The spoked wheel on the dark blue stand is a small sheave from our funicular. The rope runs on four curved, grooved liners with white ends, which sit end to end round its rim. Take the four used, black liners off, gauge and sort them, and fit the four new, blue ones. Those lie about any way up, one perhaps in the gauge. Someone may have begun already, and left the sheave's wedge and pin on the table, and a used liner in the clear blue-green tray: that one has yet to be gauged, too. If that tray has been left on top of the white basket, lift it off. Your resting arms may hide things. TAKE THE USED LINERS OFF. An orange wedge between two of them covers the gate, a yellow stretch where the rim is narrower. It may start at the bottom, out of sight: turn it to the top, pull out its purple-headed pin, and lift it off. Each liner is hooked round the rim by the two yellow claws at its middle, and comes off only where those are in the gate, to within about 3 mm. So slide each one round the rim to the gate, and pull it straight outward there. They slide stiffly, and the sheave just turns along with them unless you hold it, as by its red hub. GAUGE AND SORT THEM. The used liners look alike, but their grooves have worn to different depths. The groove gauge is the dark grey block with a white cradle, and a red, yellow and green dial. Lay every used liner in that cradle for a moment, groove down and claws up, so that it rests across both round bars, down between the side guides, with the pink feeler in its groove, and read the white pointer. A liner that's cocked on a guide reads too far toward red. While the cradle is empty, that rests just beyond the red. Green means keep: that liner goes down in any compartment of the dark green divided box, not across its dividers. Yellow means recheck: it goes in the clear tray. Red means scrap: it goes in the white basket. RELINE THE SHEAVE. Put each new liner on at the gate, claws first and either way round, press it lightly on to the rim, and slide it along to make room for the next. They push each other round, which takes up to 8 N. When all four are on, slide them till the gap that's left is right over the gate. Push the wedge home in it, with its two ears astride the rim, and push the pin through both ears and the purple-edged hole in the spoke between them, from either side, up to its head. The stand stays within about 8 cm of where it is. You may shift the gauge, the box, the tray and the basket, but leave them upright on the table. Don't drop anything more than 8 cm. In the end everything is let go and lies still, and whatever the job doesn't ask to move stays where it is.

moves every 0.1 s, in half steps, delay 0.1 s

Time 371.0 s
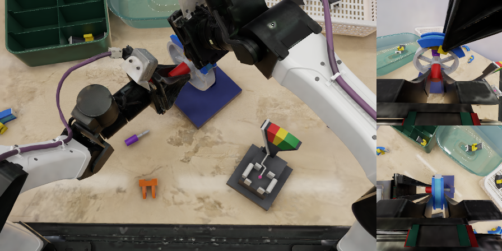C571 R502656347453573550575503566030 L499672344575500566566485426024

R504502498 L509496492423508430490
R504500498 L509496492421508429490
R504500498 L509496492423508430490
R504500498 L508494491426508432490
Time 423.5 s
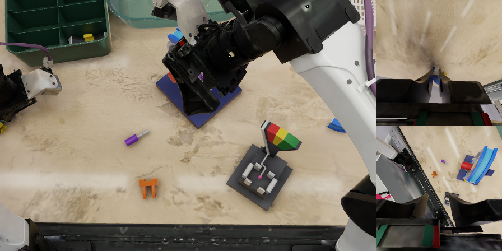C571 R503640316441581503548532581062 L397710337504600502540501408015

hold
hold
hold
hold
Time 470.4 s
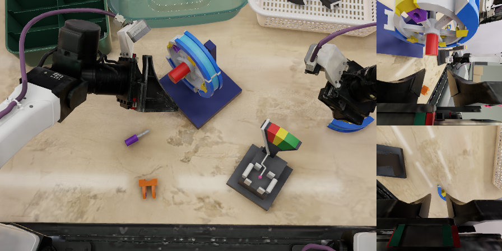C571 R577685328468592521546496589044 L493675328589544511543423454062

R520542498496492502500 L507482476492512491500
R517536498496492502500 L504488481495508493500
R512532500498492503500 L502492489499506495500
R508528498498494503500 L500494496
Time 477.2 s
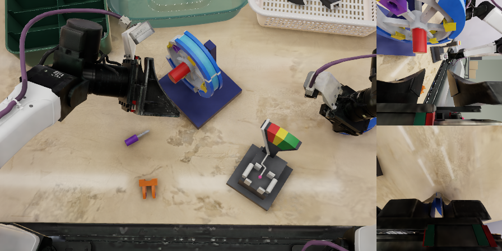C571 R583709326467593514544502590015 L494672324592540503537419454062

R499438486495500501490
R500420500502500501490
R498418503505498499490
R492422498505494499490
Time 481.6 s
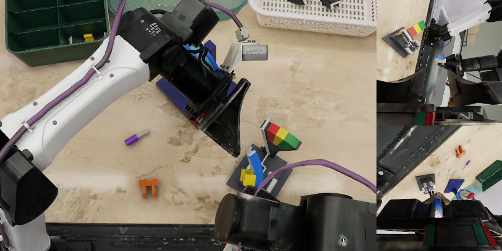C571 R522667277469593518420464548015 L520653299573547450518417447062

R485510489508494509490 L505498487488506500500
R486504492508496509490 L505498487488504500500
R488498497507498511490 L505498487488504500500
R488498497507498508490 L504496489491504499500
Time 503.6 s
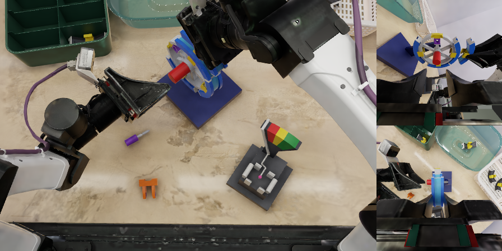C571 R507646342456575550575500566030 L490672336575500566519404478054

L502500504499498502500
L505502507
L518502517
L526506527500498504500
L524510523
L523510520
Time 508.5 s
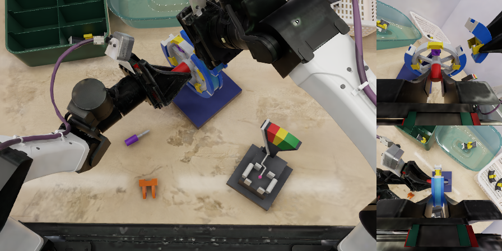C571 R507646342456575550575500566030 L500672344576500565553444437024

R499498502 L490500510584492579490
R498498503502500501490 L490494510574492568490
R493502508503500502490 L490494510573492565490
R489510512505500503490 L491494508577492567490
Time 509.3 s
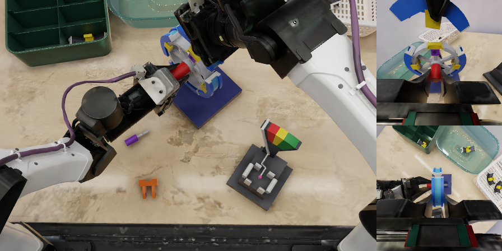C571 R506646344455572552575500566030 L499672345576502565563524426024

R502528497 L499496497510498506490
R502530497496500495490 L500496496508498502490
R503528495496500495490 L500496496
R503520495 L500496496
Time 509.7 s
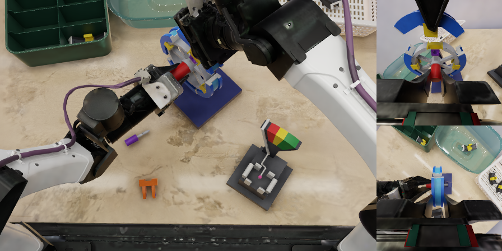C571 R506649344455573551575500566030 L499672345576502565561532428024

R503520495 L500496496
R503518495 L500496496
R503514495 L500496496
R503512495 L500496496
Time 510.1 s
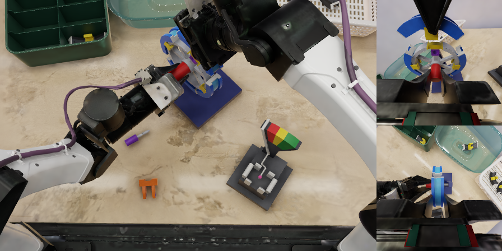C571 R506650344456574551575500566030 L499672345576502565561533428024

R503512495 L500496496
R503510495 L500496496
R503502495 L500496496
L500496496
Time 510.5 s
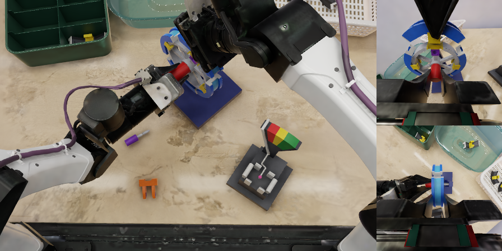C571 R506652344456575550575500566030 L499672345576502565561533428024

R501496498 L500496496
R501496498 L500496496
R501494498 L500496496
R499494497 L500496496
R499494497 L500496496
R499494497 L500496496
R501494498 L500496496
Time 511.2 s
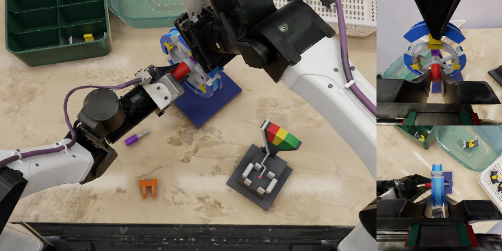C571 R506652344457575550575500566030 L499672345576502565561533428024

R501494498 L500496496
R501496498 L500496496
R501498498497500501490 L500496496
R500502500 L500496496
R499506502494500499490 L500496496
R497508505494500499490 L500496496
R497508505494500499490 L500496496
R497508505494500499490 L500496496
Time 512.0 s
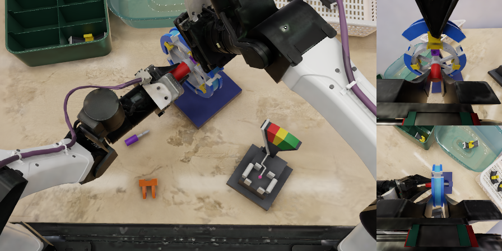C571 R506651344456574551575499566030 L499672345576502565561533428024

R498514503492500498490 L500496496
R498516503490500497490 L500496496
R498518503490500497490 L500496496
R498518503490500497490 L500496496
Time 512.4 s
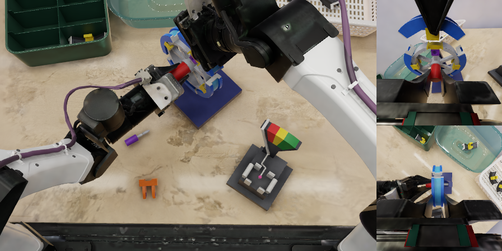C571 R506650344456574551575499566030 L499672345576502565561533428024

R501522503492500498490 L500496496
R503520499492500498490 L500496496
R503508499 L500496496
L500496496
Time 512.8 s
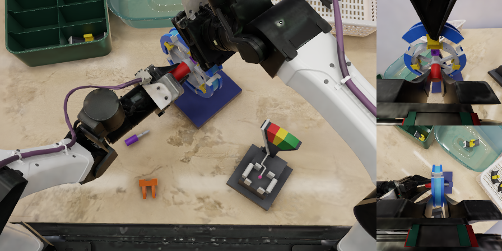C571 R505652344457576549575500566030 L499672345576502565561533428024

L500496496
L500496496
R499496502 L500496496
L500496496
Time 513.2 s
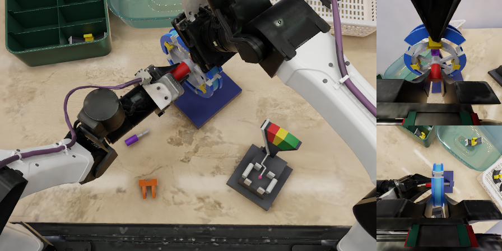C571 R505653344457577547575501566030 L499672345576502565561533428024

R501496503 L500496496
R501496503 L500496496
L500496496
L500496496
L500496496
L500496496
R498500503 L500496496
R496500502502500501490 L500496496
R497506505 L500496496
R497512505 L500496496
R498512503 L500496496
R498514503 L500496496
R499514502 L500496496
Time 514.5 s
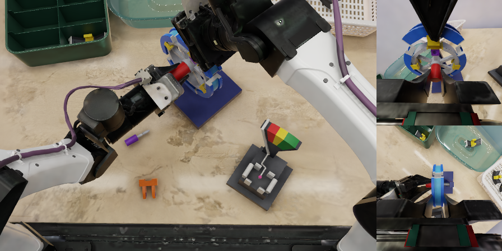C571 R505653344457576548575501566030 L499672345576502565561533428024

R500512500 L500496496
R500510500 L500496496
R500510500 L500496496
R500508500 L500496496
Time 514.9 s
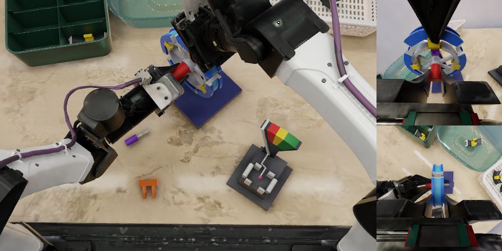C571 R505654344457576548575501566030 L499672345576502565561533428024

L500496496
R500494500 L500496496
R500492500 L502496497
R501494498 L500496496
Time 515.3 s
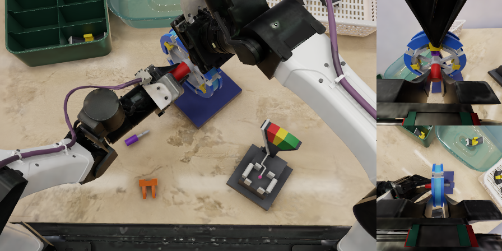C571 R505655345457577548575501566030 L499672345576502565561533428024

R503494499 L500496496
R503494499 L500496496
R501494498 L500496496
R501494498 L500496496
R501494498 L500496496
R499494502 L500496496
R494492506504500505490 L500496496
R495500509 L500496496
R495506509 L500496496
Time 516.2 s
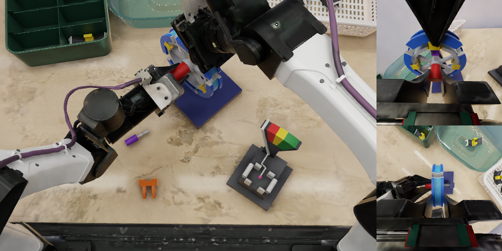C571 R505655345456576548575501566030 L499672345576502565561533428024

R497512505 L500496496
R498516503 L500496496
R500516500500500500490 L500496496
R500508500 L500496496
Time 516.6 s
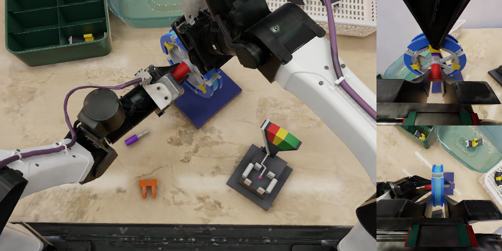C571 R505656345456575549575501566030 L499672345576502565561533428024

R500506500 L500496496
R499508502 L500496496
R499506502 L500496496
R499506502 L500496496
R499506502 L500496496
R499506502 L500496496
R499506502 L500496496
R499506502 L500496496
R499504502 L500496496
R499504502 L500496496
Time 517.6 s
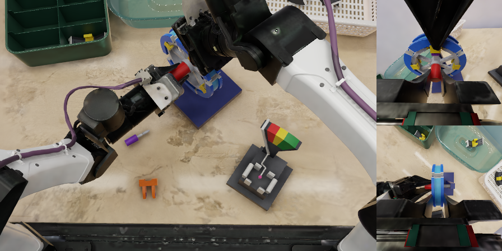C571 R505657345455575549575501566030 L499672345576502565561533428024

R499504502 L500496496
R499504502 L500496496
R499504502 L500496496
R499504502 L500496496
L500496496
L500496496
L500496496
L500496496
L503498495495500493490
L504502493488502489490
L504502493473502475490
L504502493458502462490
L504502493443502451490
L504502493435504441490
R503504499 L507502492428504437490
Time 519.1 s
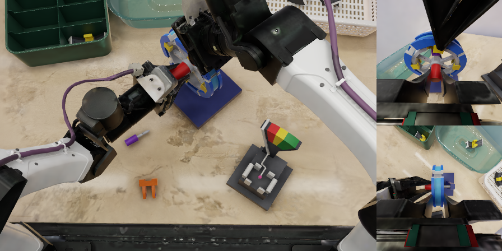C571 R504656345455574549575501566030 L499672345575502566565515426024

R503506499 L507502492425504434490
R504504498 L507498492429504438490
R506502494 L508492493431504439490
R508502493 L507494492431504439490
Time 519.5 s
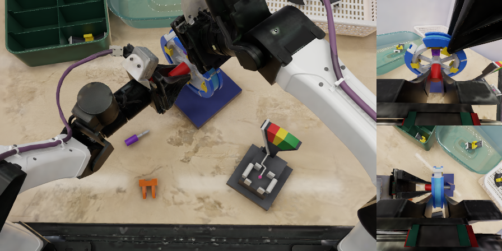C571 R504656346454574550575501567030 L499672344575501566565479426024

R508502493 L507494492428504437490
R509502492 L504498498440502447490
R509502492 L500500500456502461490
R510502490 L499500502469500473490
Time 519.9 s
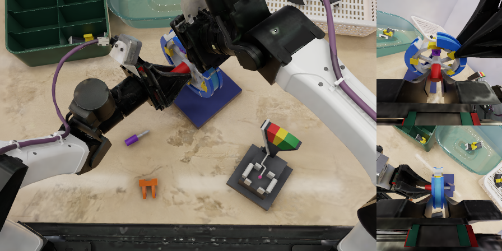C571 R504656346454573550575501567030 L500672344575502566558452434024

R510502490 L499502502476500482490
R510502490 L499502502481500485490
R510502490 L499502502484500488490
R509502492 L500500500485500489490
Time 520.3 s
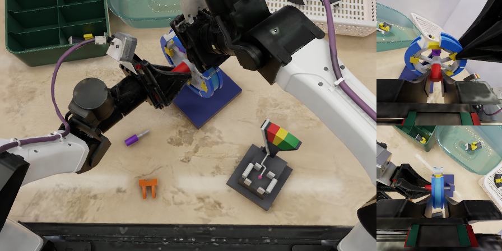C571 R504656346454573550575501567030 L500672344576501566555443438024

R509502492 L499500502485500489490
R508502491 L500500500487500490490
R508502491 L500502500489500491490
R507500492 L500502500491500495490
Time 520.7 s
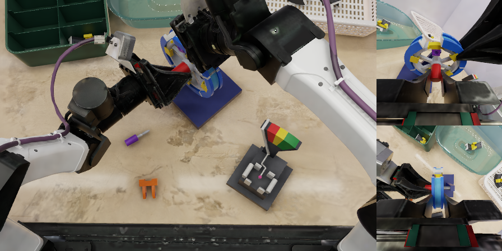C571 R504656346454573550575501567030 L500672344576501565553440440024

R506500494
R506500494
R506500494
R506500494
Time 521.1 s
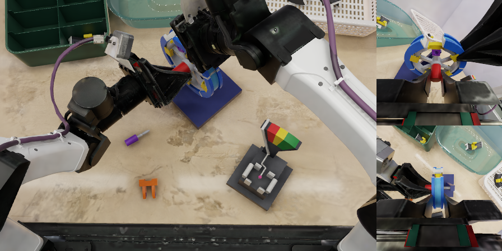C571 R504656346454573550575501567030 L500672344576502565551437442024

R506500494
R506500494
R506500494
R506500494
R506500494
R505500496 L500500500498500499490
R504500498498500499490
R504500498 L500500500494500494490
R503500499 L500500500492500493490
L500500500492500493490
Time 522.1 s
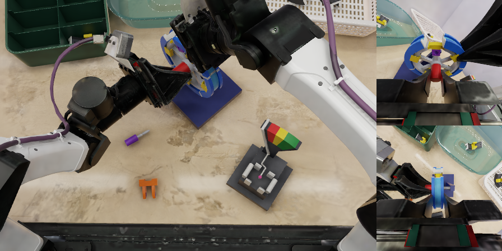C571 R504656346454573550575501567030 L500672344576502565551436443024

L500500500494500494490
hold
hold
hold
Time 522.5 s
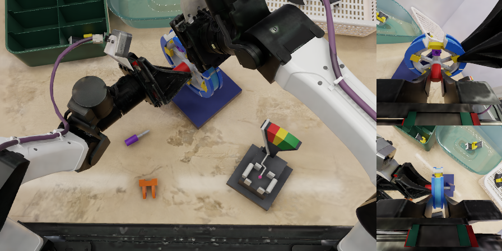C571 R504656346454574550575502567030 L500672344576502565549433445024

hold
hold
hold
hold
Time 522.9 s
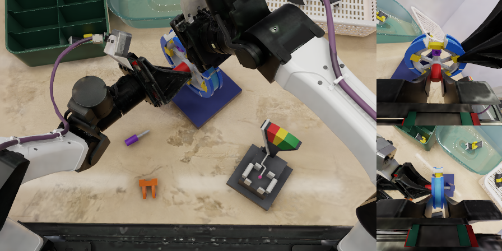C571 R504656346454574549575502567030 L500672344576502565549432445024

hold
hold
hold
hold
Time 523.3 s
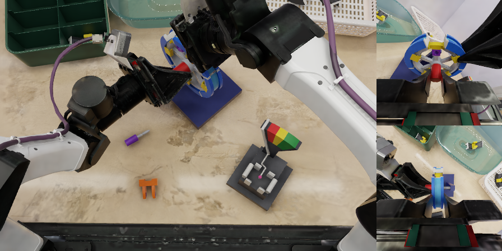C571 R504656346454574549574502567030 L500672344576502565549431446024

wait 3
L500502500503500502524
L500502500503500502524
R503500499502500501523 L500500500505500503522
R502498501502500501523 L498490499510500503500
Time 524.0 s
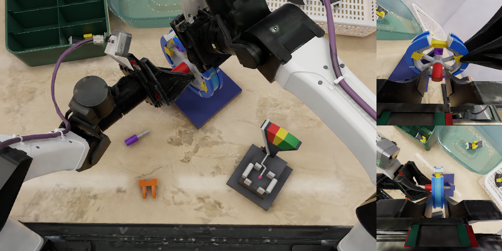C571 R504657345455575549574502567031 L500674344576504565548430448047

R499498502502500501520 L492484491510502503500
R484488512510498506500 L484484484510502503500
R484480507509498505500 L466486467510502503500
R492476502505498503500 L446490450507502504500
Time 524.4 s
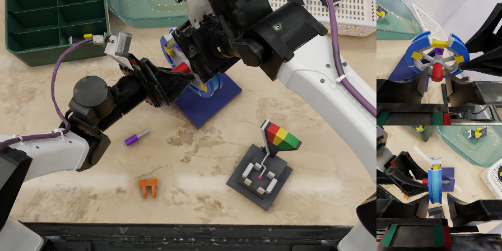C571 R507659343458579545575503566052 L499673344576503565548430448047

R498452496505498503500 L437502445504500505500
R498426496507498504500 L441506450503500506500
R491406504513498510500 L455530458494498515508
R488408509515500511500 L463554460483494525508
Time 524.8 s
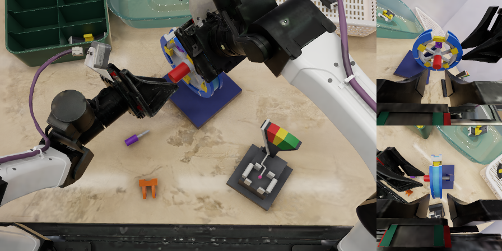C571 R509656341460581543575503566052 L492672339574502567549430448047

R486436504505502512518 L468560456478492534506
R485458498497506512518 L469562450477488540500
R487480495484514516514 L469558443477486544500
R489496491474520522500 L471560435475486548500
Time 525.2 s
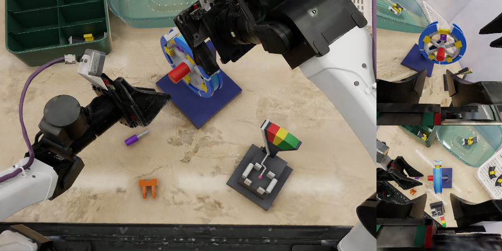C571 R510642339457577546576504565069 L487674333571514569558432455055

R491502492466526527500 L463568432470482552500
R493502492462530529500 L456568436471480555500
R491496492461532531500 L454560436470478556500
R489494491463530532500 L453548438472476556500
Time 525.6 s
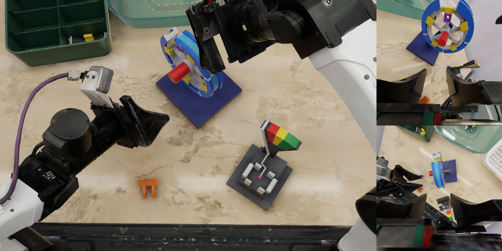C571 R514641336457581539583519552070 L485678323563534570572439466055

R487496490463530532500 L455540435474476557500
R490496490461530531500 L452538431474476557500
R490494490462530534500 L452540428472474556500
R490492490462530534500 L449538429472472556500
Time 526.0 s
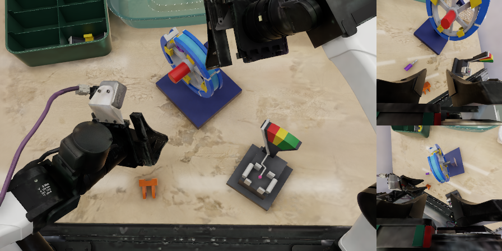C571 R516641333455584531588536532070 L483680313549554569585454475055

R492490491462530534500 L449538429473472554500
R492492486462530534500 L449542429473472554500
R496494484461530531500 L452548431474474552500
R497490482464528530500 L457548434477474547500
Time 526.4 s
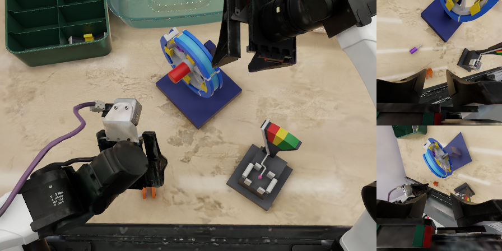C571 R519642331450584523587549508070 L482683301531571563595471486055

R492482486478520526500 L459536455483478537500
R492482491487514523500 L464534466490482529500
R489484496494508518500 L470530476495486525500
R490486501495506516500 L480530479498492524500
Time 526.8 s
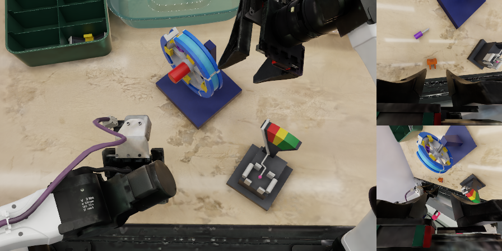C571 R521642328447583517583555491070 L480688293515581557599485495055

R491490504497506512500 L486528480497494521500
R491492504497504512500 L485520487499494518500
R488494505500502512500 L483514490503496515500
R488492505503500511500 L481514493503498515500
